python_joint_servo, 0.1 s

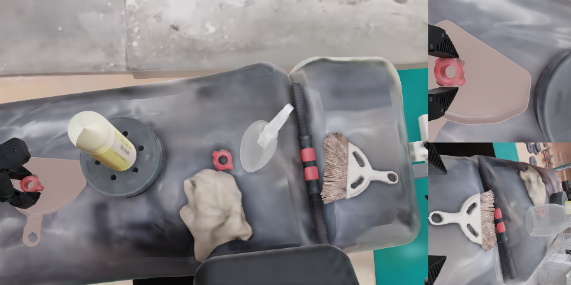R joints -14 -89 77 -74 -55 -49 56, 242 -407 63, 11 77 -62, 97 -23 -11, 108. L joints -51 87 -83 -104 23 27 -44, 319 441 5, 5 -15 -99, -93 -36 1, 44. Camera 147 43 1085, 20 -2 -98, -12 -99 0
right.servo_j([-0.239, -1.546, 1.338, -1.294, -0.966, -0.848, 0.981])
right.gripper.move(0.108)
left.servo_j([-0.882, 1.525, -1.445, -1.806, 0.402, 0.463, -0.765])
left.gripper.move(0.044)

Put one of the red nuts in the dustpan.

right.gripper.move(0.107)
left.servo_j([-0.885, 1.535, -1.442, -1.822, 0.405, 0.466, -0.758])
left.gripper.move(0.055)
